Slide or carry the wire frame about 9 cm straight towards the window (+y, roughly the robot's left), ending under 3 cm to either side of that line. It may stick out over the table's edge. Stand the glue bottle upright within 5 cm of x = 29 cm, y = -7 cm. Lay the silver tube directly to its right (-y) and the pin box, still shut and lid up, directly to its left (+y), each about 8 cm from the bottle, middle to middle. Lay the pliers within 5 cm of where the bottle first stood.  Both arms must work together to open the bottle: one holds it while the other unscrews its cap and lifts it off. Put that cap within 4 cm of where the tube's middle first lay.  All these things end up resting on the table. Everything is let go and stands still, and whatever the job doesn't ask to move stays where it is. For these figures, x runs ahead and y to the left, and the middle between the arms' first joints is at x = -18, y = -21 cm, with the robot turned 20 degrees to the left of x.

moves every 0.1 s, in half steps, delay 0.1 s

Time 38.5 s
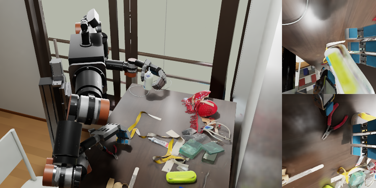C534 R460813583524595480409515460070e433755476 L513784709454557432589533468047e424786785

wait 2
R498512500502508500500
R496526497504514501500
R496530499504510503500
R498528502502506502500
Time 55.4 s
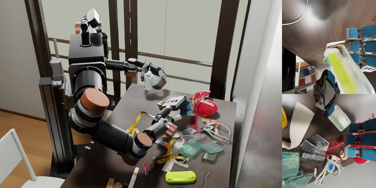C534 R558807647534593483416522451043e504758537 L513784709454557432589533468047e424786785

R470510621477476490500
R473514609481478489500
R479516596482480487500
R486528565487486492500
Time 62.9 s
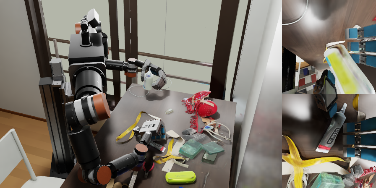C534 R517821602523597487429507430030e456779501 L513784709454557432589533468046e424786785

R502502502500500500487
hold
hold
hold
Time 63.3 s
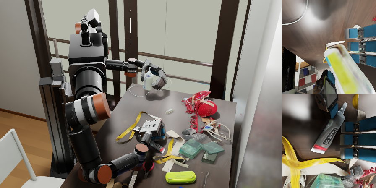C534 R518822603523597487429507430017e457780503 L513784709454557432589533468046e424786785

hold
R500496500
R500492500
R500482498
R500470498
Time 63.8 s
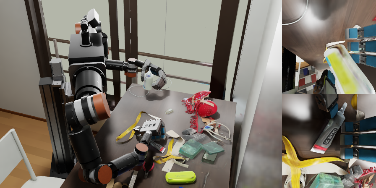C534 R518820603522597487429507430017e458779502 L513784709454557432589533468046e424786785

R501460496
R499454496
R501462496
R501472496
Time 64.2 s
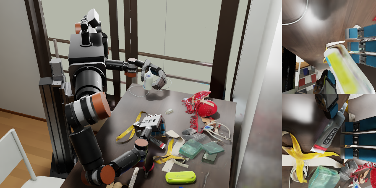C534 R517812602522597487429507430017e461775498 L513784709454557432589533468046e424786785

R500486498
hold
hold
hold
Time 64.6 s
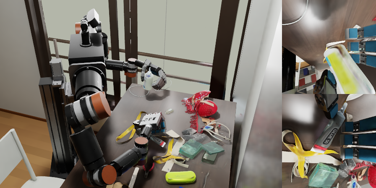C534 R517809602523597487429507430017e465773497 L513784709454557432589533468046e424786785

R511500522497492504500
R520498543495484509500
R534496570490472511500
R543496591486464510500
R543492602489464504500
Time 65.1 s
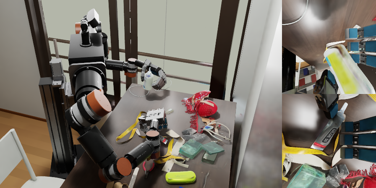C534 R522810614517597485441497419017e482770507 L513784709454557432589533468046e424786785

R538494607492462501500
R537498605505470495500
R535502600518480491500
R520520570517490494500
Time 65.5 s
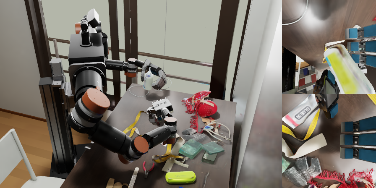C534 R531810636523597489463498407017e499765534 L513784709454557432589533468046e424786785

R511530544517498494500
R505540521509500497500
R497546506
R498536502
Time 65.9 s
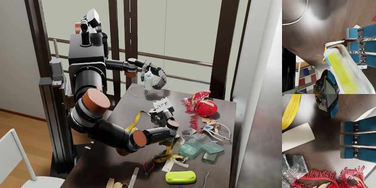C534 R534817644527596498466508406017e497767547 L513784709454557432589533468046e424786785

R498526502
R498510498500500502520
R499496496500500502520
R503490496500500500517
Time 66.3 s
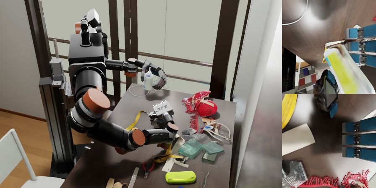C534 R534821644526597498466507406030e495768549 L513784709454557432589533468046e424786785

R503486494500500500511
R501490496500500498505
hold
hold
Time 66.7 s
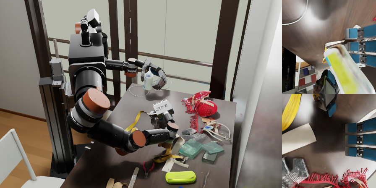C534 R534819643526596498466507406043e496768547 L513784709454557432589533468046e424786785

hold
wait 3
R499486496
R499470492
R495462465496506499513
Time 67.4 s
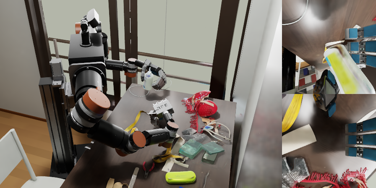C534 R533817643526597498466507406043e496768544 L513784709454557432589533468046e424786785

R487458439492512497514
R483470412491518495527
R478480393487522494522
R475482387485522494527
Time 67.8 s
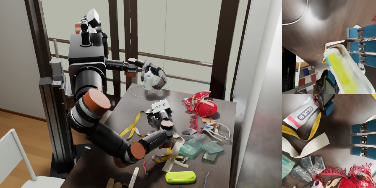C534 R530809628527596489455502410071e494768524 L513784709454557432589533468046e424786785

R477482385485522494520
R476484389485522494514
R476484391485522494508
R483488414488518496500
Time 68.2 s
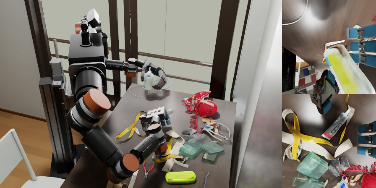C534 R524805603527593473440494420098e488761499 L513784709454557432589533468046e424786785

R489490438492512497500
R495496469496506497500
R501500492
hold
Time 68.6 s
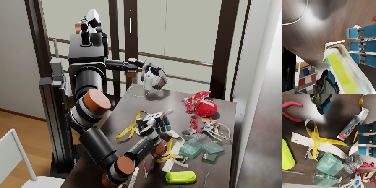C534 R522803592526591467434491425099e484754488 L513784709454557432589533468046e424786785

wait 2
R500516502
R502532502498498500500
R498536502
R498534500
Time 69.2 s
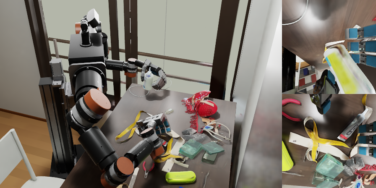C534 R522807592527590466435491425099e483757489 L513784709454557432589533468046e424786785

R499522496
R497510493
R497504481
R496502471
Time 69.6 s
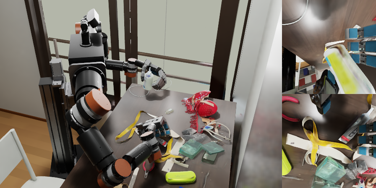C534 R522811591527590466435491425100e479759489 L513784709454557432589533468046e424786785

R493502467
R489500464
R483500463
R477502462
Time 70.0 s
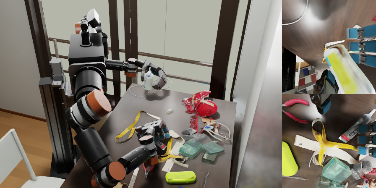C534 R520811584527590466435491425100e473759485 L513784709454557432589533468046e424786785

R481500467
R484498473
R489486490
R497476506502502500500
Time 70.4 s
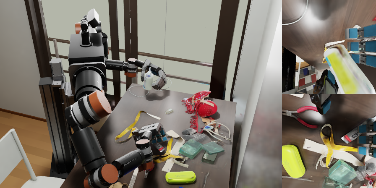C534 R516811578526590466435491425100e467758481 L513784709454557432589533468046e424786785

R505486535512502500485e493528519
R503500561520504501485e486556538
R500512579524506504485
R501518585526506504486
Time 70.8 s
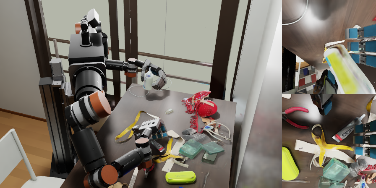C534 R517809587525593475433499426078e465764486 L513784709454557432589533468046e424786785

R500514569522506503491
R498510552516504504492
R500506528508502503500
R499502506
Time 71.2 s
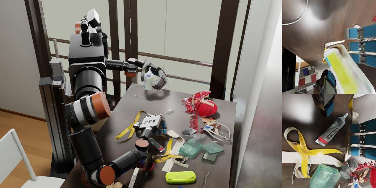C534 R517812600523597488430507429059e461775496 L513784709454557432589533468046e424786785

hold
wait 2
R505510493505502495506
R511520483509504491506
R504530486507504497500
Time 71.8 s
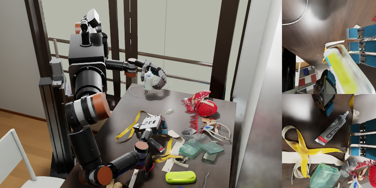C534 R519813599526596490430512430061e457777498 L513784709454557432589533468046e424786785

R502536490504504499500
R494526489500500502493
R488514488495498507493
R492504489493498507500
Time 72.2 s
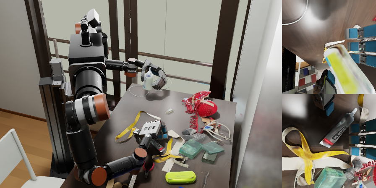C534 R518819597525596491429512431059e451779500 L513784709454557432589533468046e424786785

R491498491493498505500
R497498495
R502498500
hold
